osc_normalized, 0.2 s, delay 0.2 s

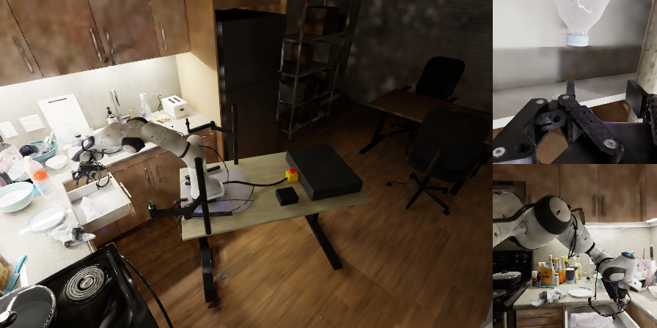R 761 -247 16, 40 19 -89, 77 47 44, 56. Camera 6 1241 1117, -20 -78 -60, -97 25 0

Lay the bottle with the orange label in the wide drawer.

[0.023, 0.016, 0.162, -0.153, -0.178, 0.105, -0.27]
